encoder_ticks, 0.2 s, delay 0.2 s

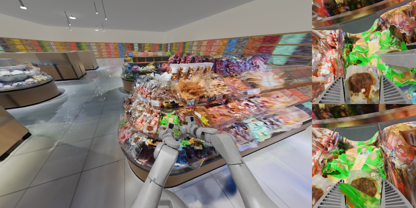R joints -57 -17 1 -120 26 -57 5, 605 -170 963, 76 31 -57, 26 -95 -17, 78. L joints 60 -14 38 -112 16 58 24, 552 -60 971, 82 -4 -56, -19 -96 -21, 77. Base. Camera 53 25 1551, 84 -1 -55, 0 -100 1
1395,1850,2058,683,2349,1396,2101,78,2730,1886,2481,775,2234,2713,2322,77,0,0,2048

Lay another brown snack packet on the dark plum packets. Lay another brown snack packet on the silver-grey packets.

1396,1840,2050,695,2360,1411,2091,80,2722,1897,2479,785,2211,2703,2335,80,0,0,2048
